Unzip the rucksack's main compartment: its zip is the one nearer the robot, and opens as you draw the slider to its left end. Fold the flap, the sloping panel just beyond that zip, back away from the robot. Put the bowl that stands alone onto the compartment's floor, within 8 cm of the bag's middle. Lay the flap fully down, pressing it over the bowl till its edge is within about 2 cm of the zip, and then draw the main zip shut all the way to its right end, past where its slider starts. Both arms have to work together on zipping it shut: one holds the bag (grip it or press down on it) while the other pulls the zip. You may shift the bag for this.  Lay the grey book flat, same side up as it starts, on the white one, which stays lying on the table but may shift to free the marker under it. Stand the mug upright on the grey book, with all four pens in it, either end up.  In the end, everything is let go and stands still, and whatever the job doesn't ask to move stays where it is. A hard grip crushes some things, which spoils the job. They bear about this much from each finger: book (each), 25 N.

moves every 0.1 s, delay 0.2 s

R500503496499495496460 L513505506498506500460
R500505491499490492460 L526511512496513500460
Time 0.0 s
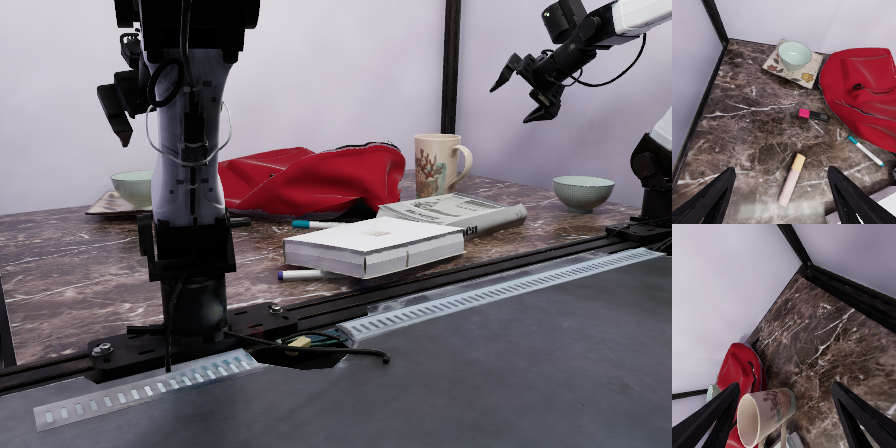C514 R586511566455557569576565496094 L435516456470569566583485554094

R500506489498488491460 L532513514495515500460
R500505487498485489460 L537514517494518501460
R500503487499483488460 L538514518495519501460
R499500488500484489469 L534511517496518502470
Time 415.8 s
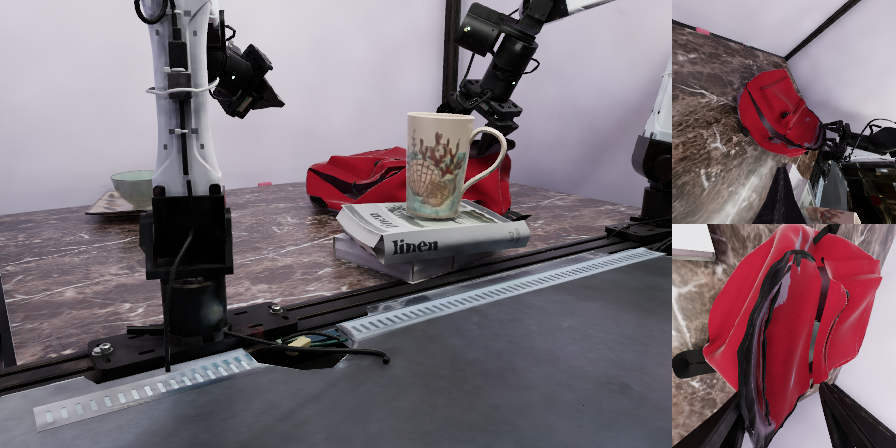C514 R556524520467586539447448567070 L474507503558541571565425490000

R499479512500497494500
R497476515501497495500
R493473518502497496500
R490472521503497498500
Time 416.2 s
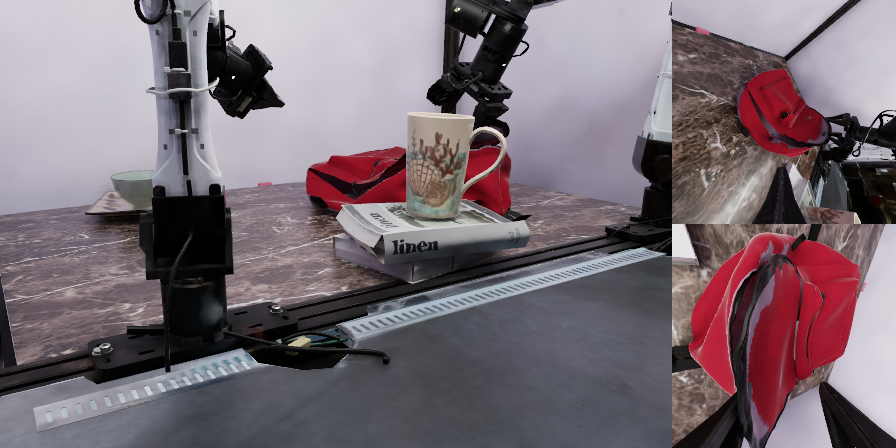C514 R551516526466585540446448566070 L474507503558541571565425490000

R486472524504497499500
R484474525504497500500
R482477526504497500500
R481480526504497501500
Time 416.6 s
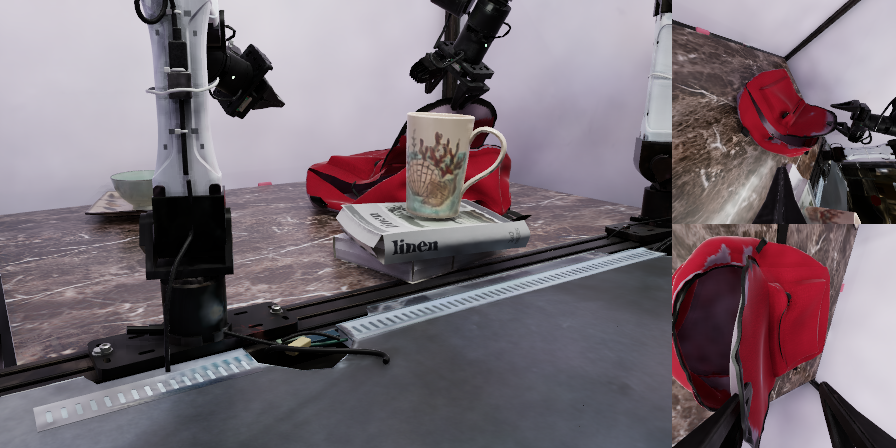C514 R544507535462582544449442564070 L474507503558541571565425490000

R488486518503498500500
R486488519504498501500
R482487522504498503500
R483487519504498503500
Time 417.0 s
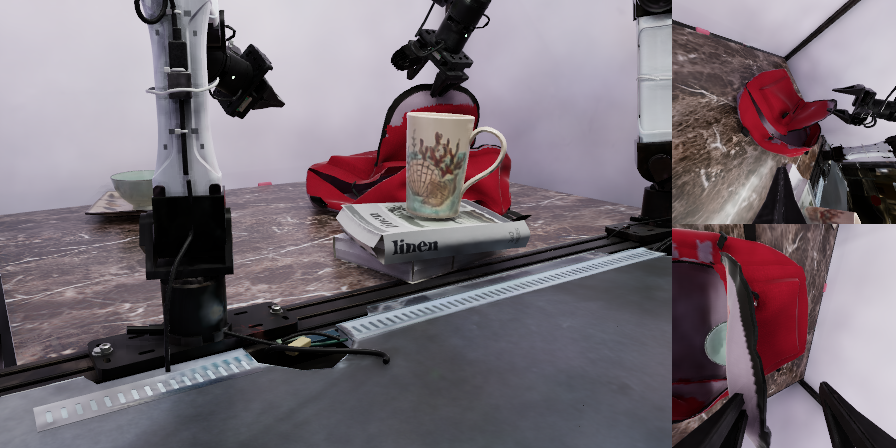C514 R537503543461579546450439561070 L474507503558541571565425490000

R480489523504499504500
R478490524505499504500
R483490519504499504500
R483495520504499504500
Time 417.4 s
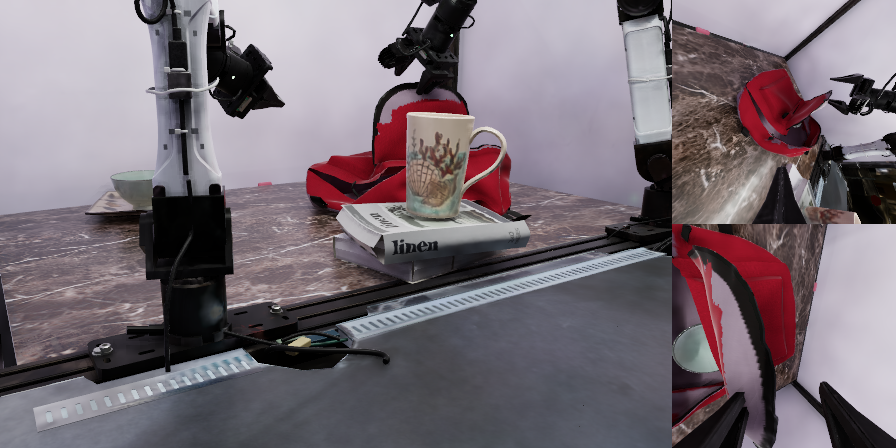C514 R531501552458576549452435559070 L474507503558541571565425490000

R484498520503499503500
R486504521501500501500
R489512521499502499500
R504505500496502498500
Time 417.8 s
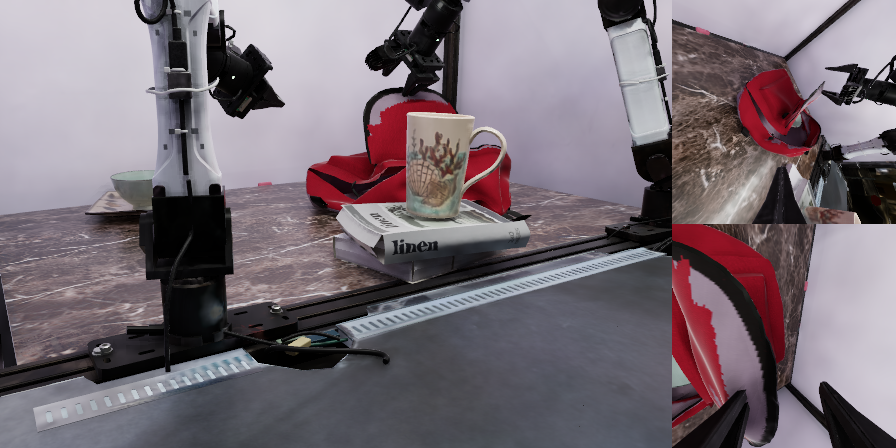C514 R525504560457574552454433558070 L474507503558541571565425490000

R517495479493501498500
R525483463491501499500
R532481452487500502500
R535480443484498505500
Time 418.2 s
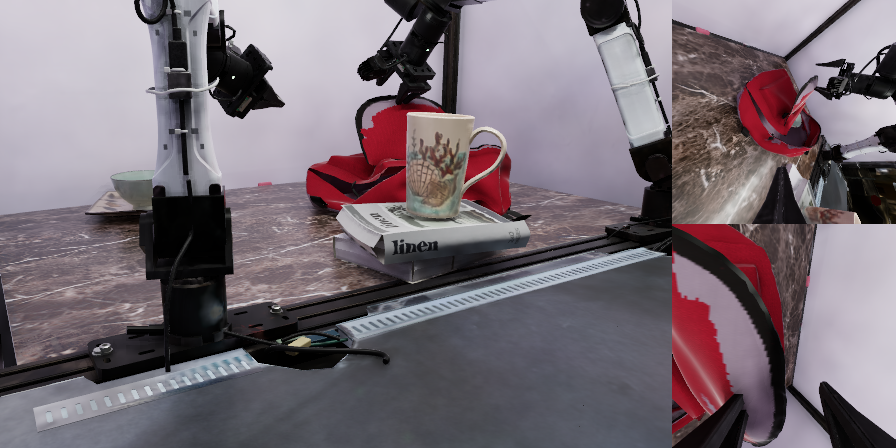C514 R525507562460577550454436561070 L474507503558541571565425490000

R533486443484497506500
R534493445484496505500
R535500447483495502500
R534505450484495501500
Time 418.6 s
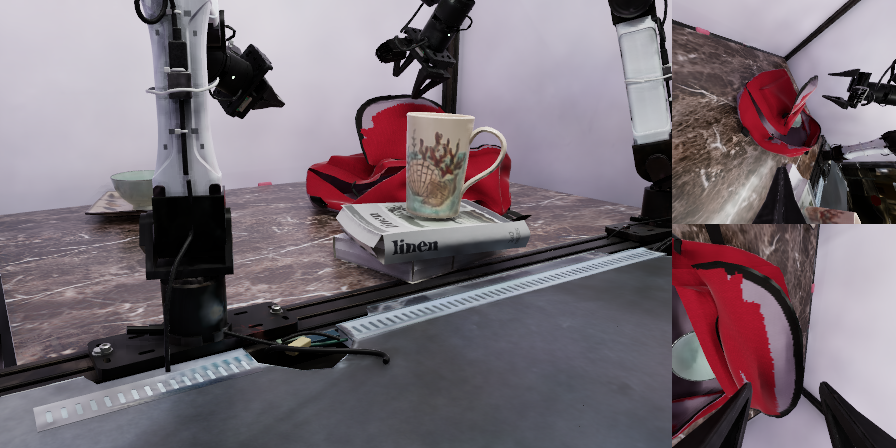C514 R535501549453579540458440568070 L474507503558541571565425490000

R533509456484495499491
R532513462486496497491
R530516468487497496493
R525513474489498496500
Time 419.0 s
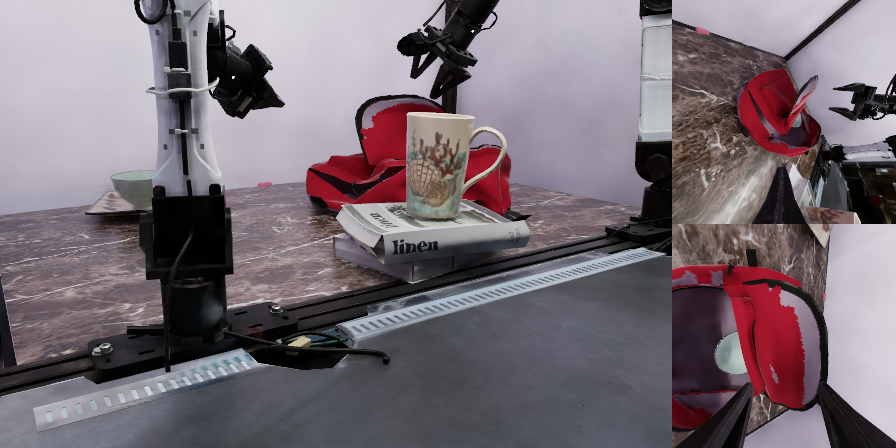C514 R541504540451582529455448572061 L474507503558541571565425490000

R523512479490499496500
R522510483491500496500
R522511483491500496500
R522510483491500495500
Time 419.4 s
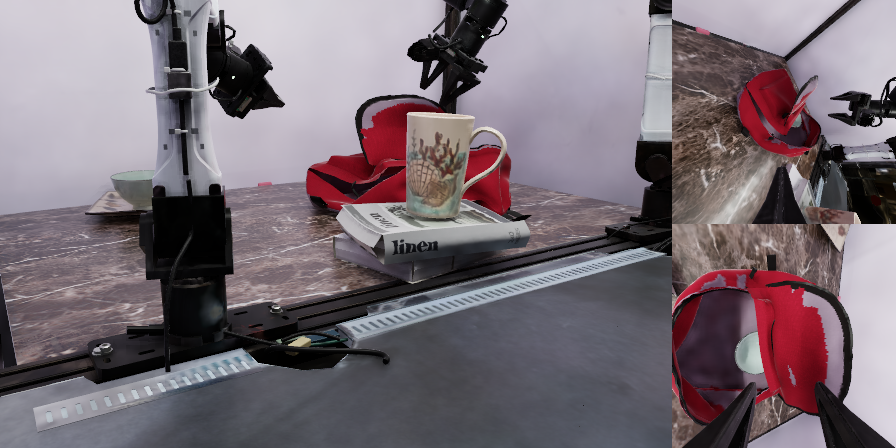C514 R544507538452584524453452574061 L474507503558541571565425490000

R521509483492499496500
R520508483492499496500
R520509483492499496500
R519507484493499496500
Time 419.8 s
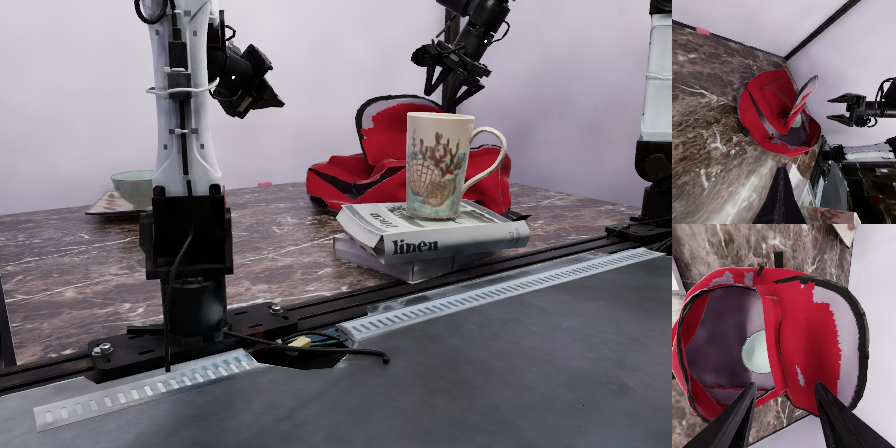C514 R546510537454586520452457576061 L474507503558541571565425490000

R518505484494499496500
R517503485495499496500
R516501485496499497500
R516501485496499497500
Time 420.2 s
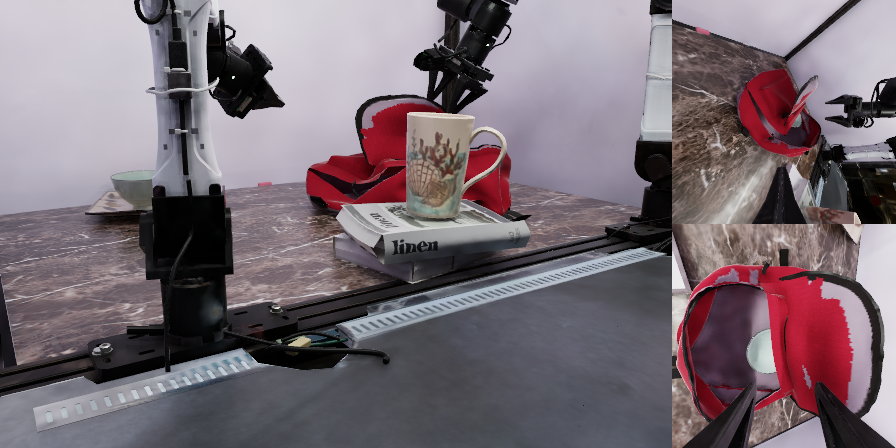C514 R547511537455587518452459577061 L474507503558541571565425490000

R515501485496499497500
R515501486496499497500
R513500487497499497500
R509501491497500498500
R505502494
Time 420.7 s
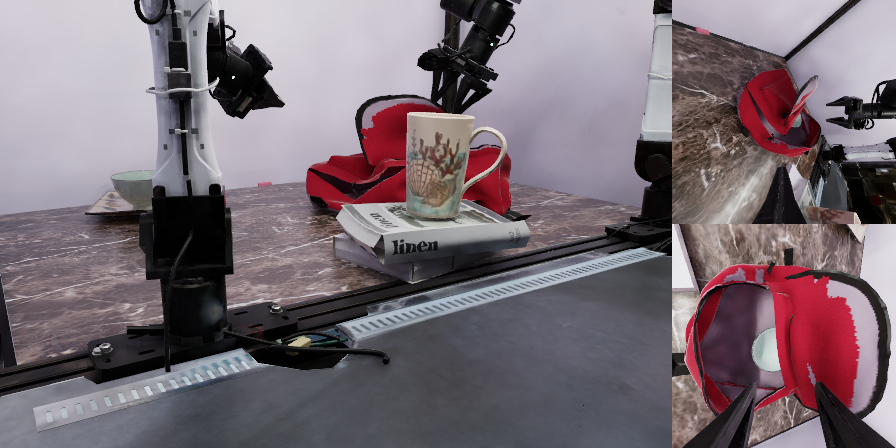C514 R550511534456588516451461578061 L474507503558541571565425490000

R502503498
R499502499
R498501501
R498501501
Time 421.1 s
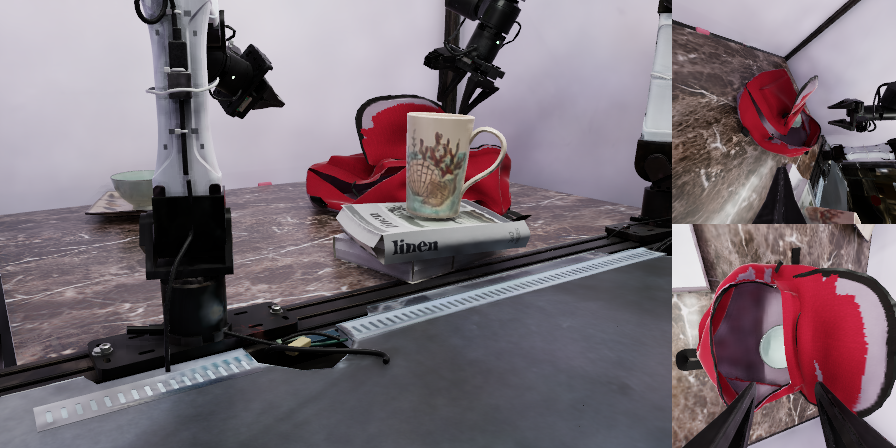C514 R551511533457589515450463579061 L474507503558541571565425490000

R498501501
R498501501
R498501501
R498501501
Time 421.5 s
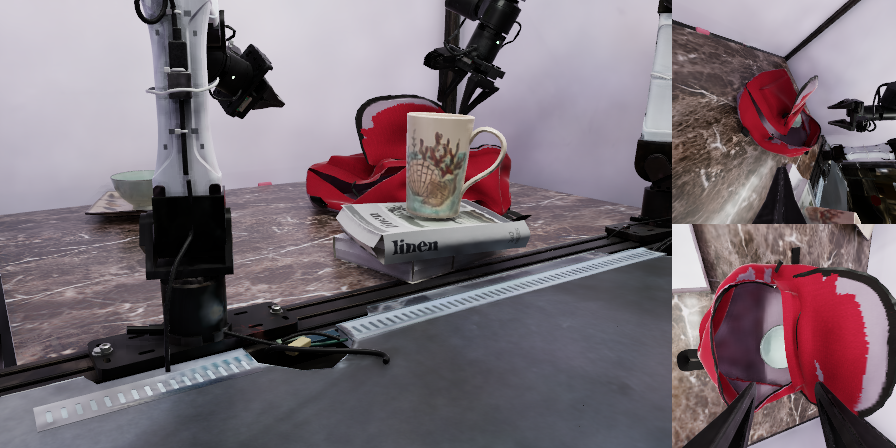C514 R551511533457589515451463579061 L474507503558541571565425490000

R498501501
R498501501
R498501501
R496515502497499498491
R493529502494498497491
R492543504492499494482
R492549506492499493482
R494532507495499496482
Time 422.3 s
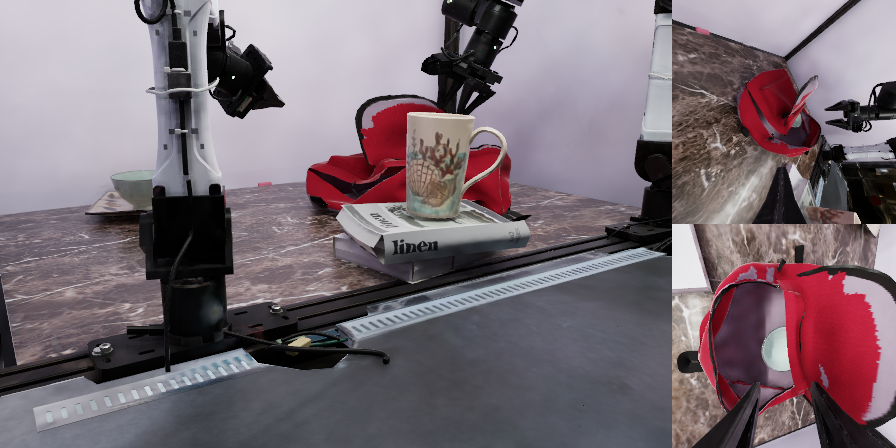C514 R550520532462592509448471581043 L474507503558541571565425490000

R492527509497499499482
R491525509499499501482
R490531509499498500483
R490537509498498499486
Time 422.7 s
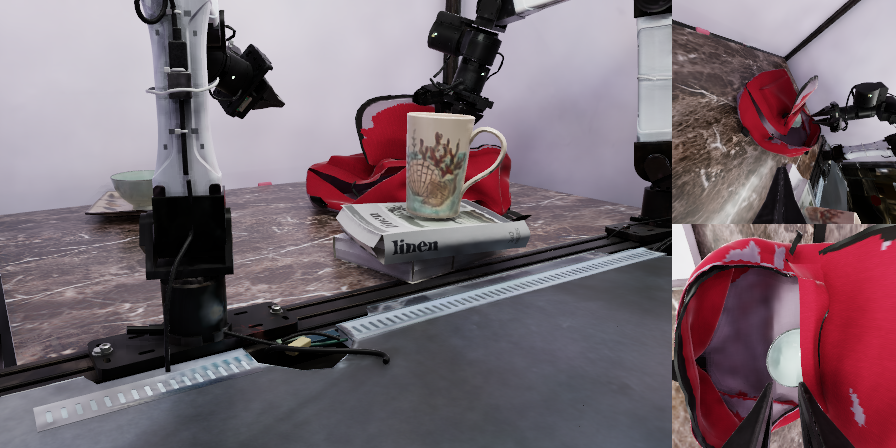C514 R548530534466594505448477582017 L474507503558541571565425490000

R492536508498498499489
R493533507498498500493
R499529502497497498500
R503527497496497497500
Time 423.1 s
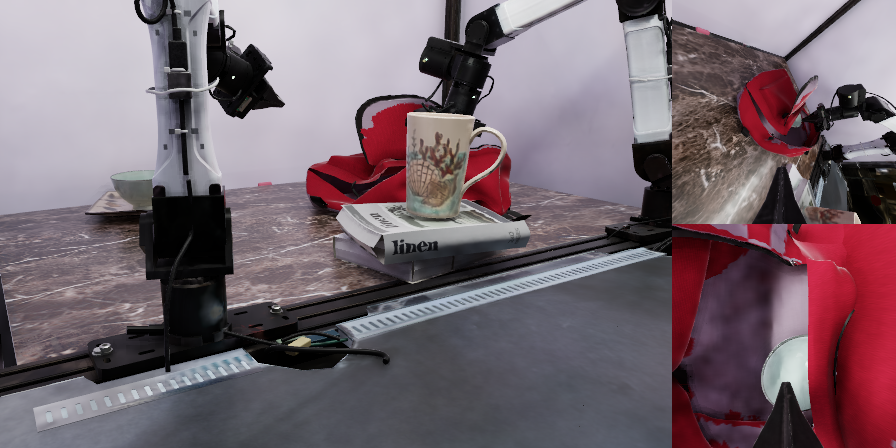C514 R547541535469595502448481583000 L474507503558541571565425490000

R510522490493496494500
R514518486491496493500
R515513485490496492500
R516510485491496492500
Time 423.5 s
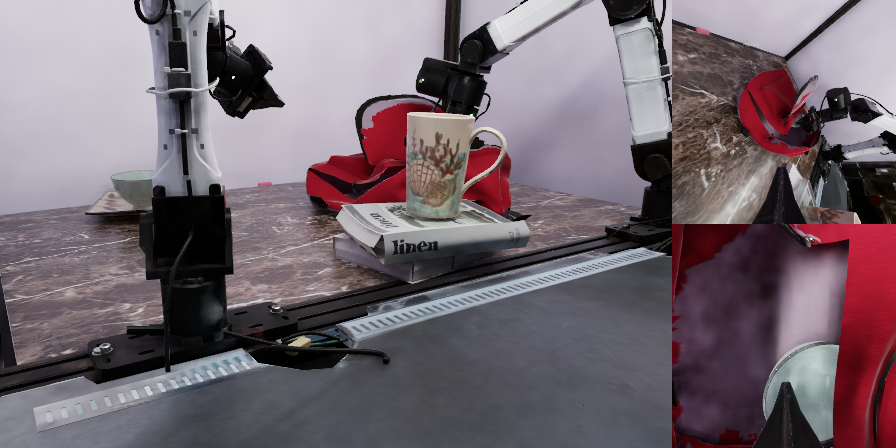C514 R548548534472596497446487583000 L474507503558541571565425490000

R516506485490495492500
R515503484489495491500
R516503482488495490500
R515500483488495491500
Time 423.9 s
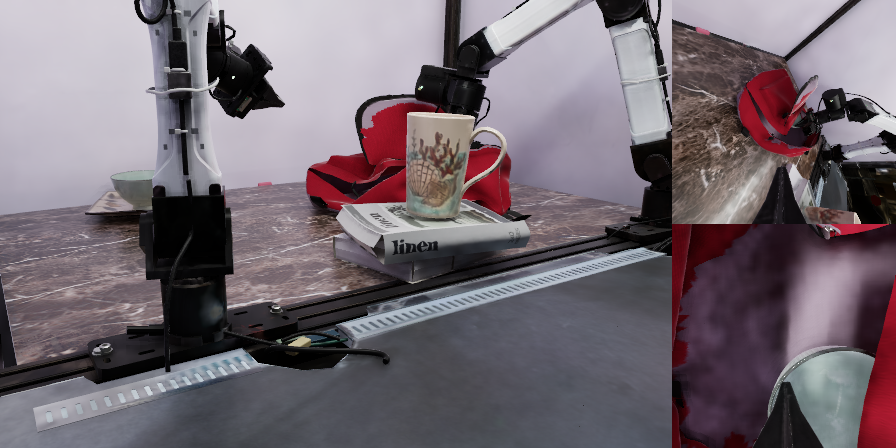C514 R550550531476597492445494583000 L474507503558541571565425490000

R512499485488495492500
R508498486488495493500
R505498488488495493500
R504498489488495493500
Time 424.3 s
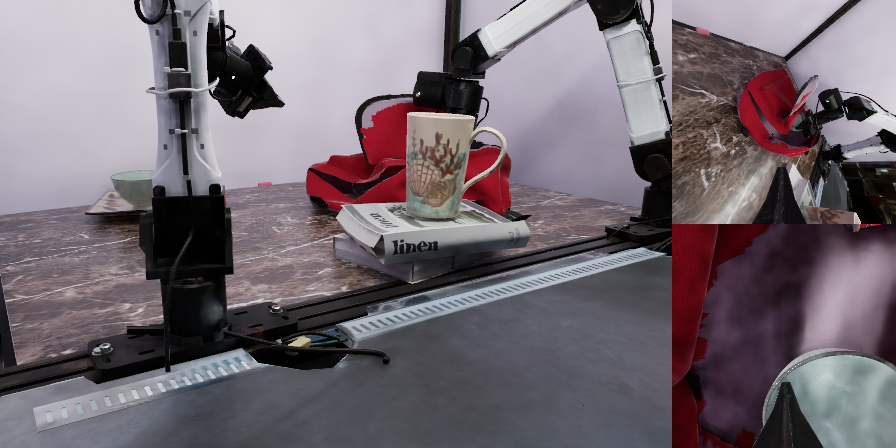C514 R551551529483597483443504582000 L474507503558541571565425490000

R505497491490495495500
R506497492492496496500
R508496492494497497500
R507496493495497498500
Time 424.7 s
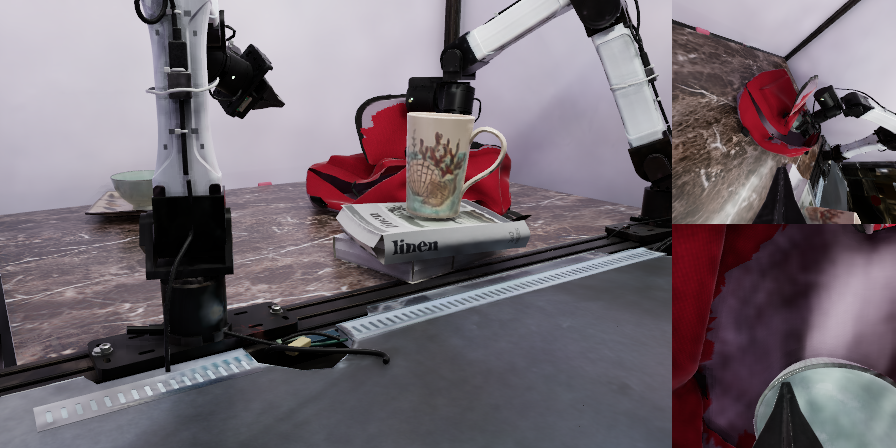C514 R550551528486596478441510580000 L474507503558541571565425490000

R506496494495497498500
R506496494495497498500
R505497495496498498500
R504498497497499498500
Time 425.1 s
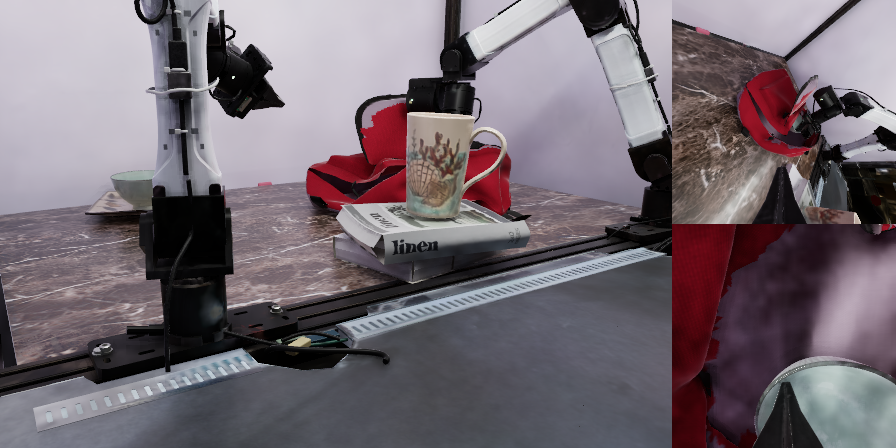C514 R551550527487596475440513579000 L474507503558541571565425490000

R503499498
hold
hold
hold
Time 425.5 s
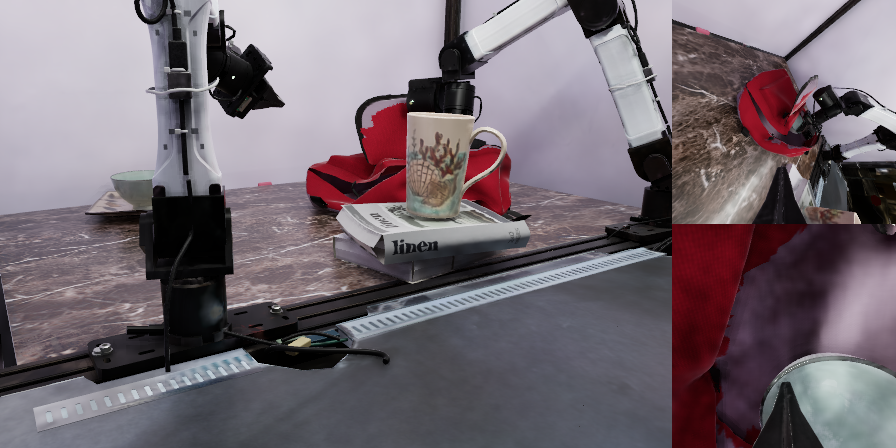C514 R552550526489595472440516578000 L474507503558541571565425490000

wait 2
R501499497498499500500
R502499493496498500500
R503498491494498499500
R503498489492498499500
R503499489493498499500
